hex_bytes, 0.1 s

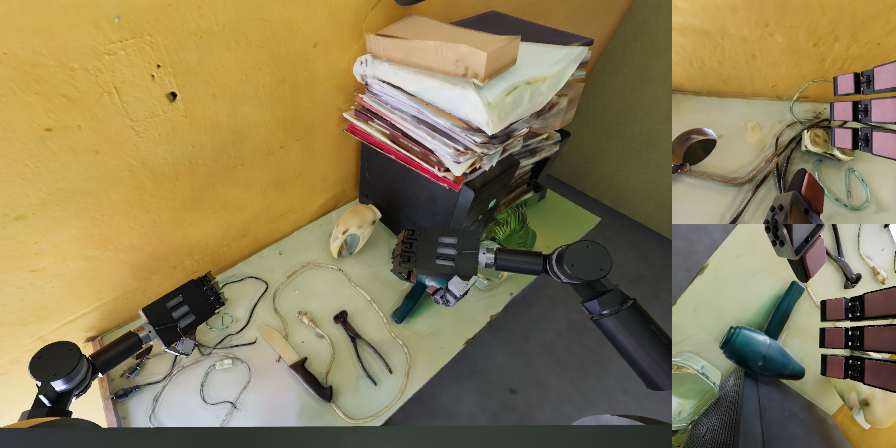R 215 711 433, -60 67 -44, -38 25 89, 47, tips -24 92 160, -29 137 165, -33 161 143, -31 181 117. L -398 840 401, 45 89 2, 8 -1 -100, 65, tips -24 -97 159, -19 -163 174, -25 -186 150, -23 -205 123. Base. Camera 901, 0 75 67, 100 0 0

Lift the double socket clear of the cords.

8008008008008008009AA80080080080080080080080080080080080081A7EE824800800800787800800800800800800800800800800800800800800800
